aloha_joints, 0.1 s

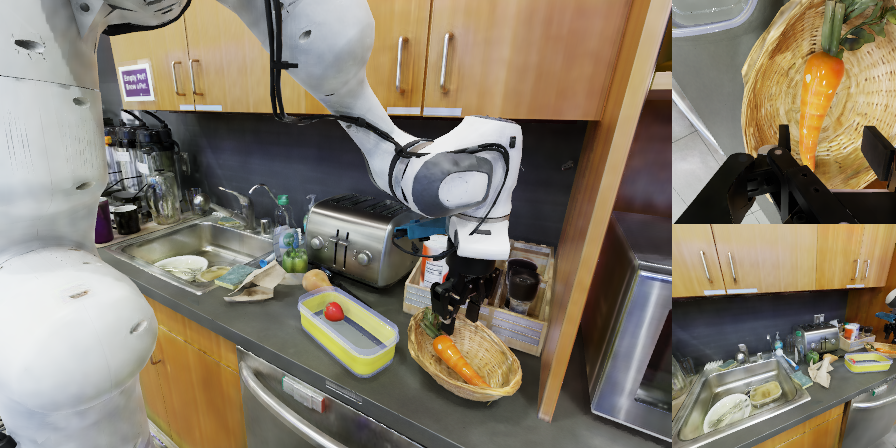R joints -4 5 -30 -131 8 139 77, 452 -290 128, 6 1 -100, 89 -45 5, 56. Camera -80 -370 483, 79 51 -33, 54 -84 1
[-0.062, 0.091, -0.526, -2.287, 0.134, 2.424, 1.343, 0.65]

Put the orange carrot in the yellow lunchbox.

[-0.034, 0.110, -0.522, -2.254, 0.087, 2.384, 1.491, 0.65]
